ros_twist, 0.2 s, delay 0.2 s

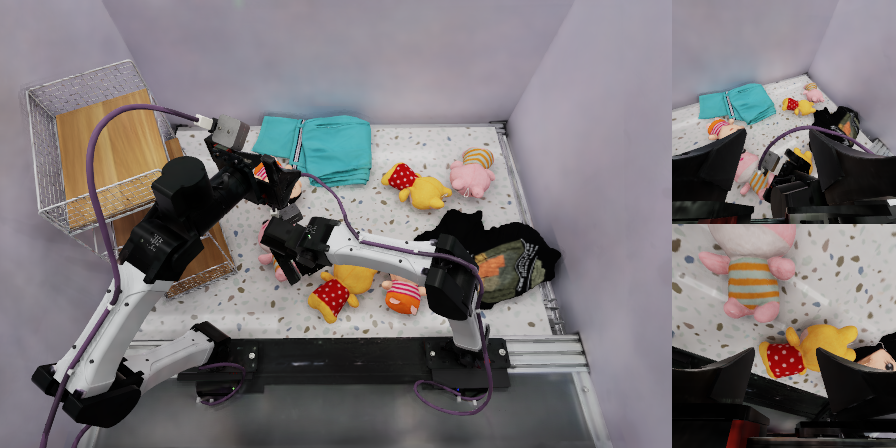R 201 68 125, 42 12 -90, 49 -86 11, 88. L 270 119 430, 82 -55 -14, -52 -83 19, 89. Camera -150 6 980, 47 0 -88, -1 -100 -1

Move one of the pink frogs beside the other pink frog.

right_twist: {linear: {x: 0.023, y: 0.031, z: -0.040}, angular: {x: 0.15, y: 0.04, z: -0.07}}
right_gripper: {position: 0.089}
left_twist: {linear: {x: 0.000, y: 0.000, z: 0.000}, angular: {x: 0.00, y: 0.00, z: 0.00}}
left_gripper: {position: 0.089}
